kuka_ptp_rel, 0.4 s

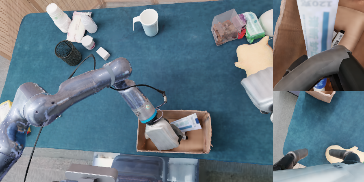R joints -22 -51 80 -114 -50 -10 -69, 333 -400 237, -9 -4 -99, 88 47 -10, 44, tips -14 94 121, -31 131 144, -34 76 91, -46 75 79, -60 76 58. L joints -115 -109 6 -31 152 74 -17, 240 -158 105, 33 -7 -94, -88 -38 -28, 41, tips 3 93 119, 20 134 140, 25 79 87, 42 76 78, 55 79 64. Camera 161 -191 859, 27 21 -94, 11 -98 -18

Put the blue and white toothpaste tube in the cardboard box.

R: GRIP(48.1)
L: PTP_REL {A1 1.53, A2 -4.44, A3 0.68, A4 6.25, A5 0.27, A6 1.84, A7 0.05}
L: GRIP(0.0)
